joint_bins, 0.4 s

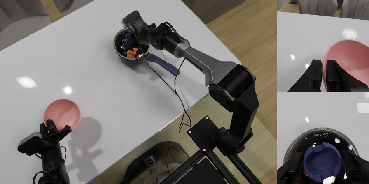R joints 7 118 -99 0 28 5, 551 -198 134, 65 11 -75, 15 -99 -2, 59. L joints -6 97 -40 7 -24 -15, 414 257 126, 90 -7 -42, -4 -100 7, 5. Camera 171 22 772, 25 -16 -96, -55 -83 0

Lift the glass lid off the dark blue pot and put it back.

128 128 130 128 126 128 48 129 138 129 126 126 112 0
